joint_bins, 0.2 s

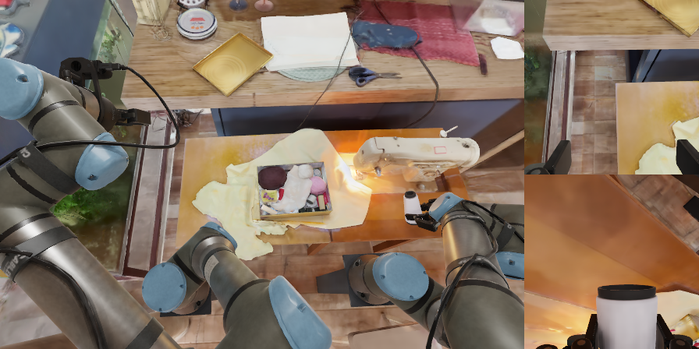R joints -133 -72 -148 -58 127 97, 193 -449 93, 31 51 -80, -65 73 21, 47. L joints -46 -53 -110 -86 72 41, 371 359 410, 47 -1 -88, -2 -100 1, 88. Camera -23 42 940, 41 0 -91, -5 -100 -2

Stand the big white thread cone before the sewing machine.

80 81 148 98 161 45 18 128 128 128 128 128 128 255
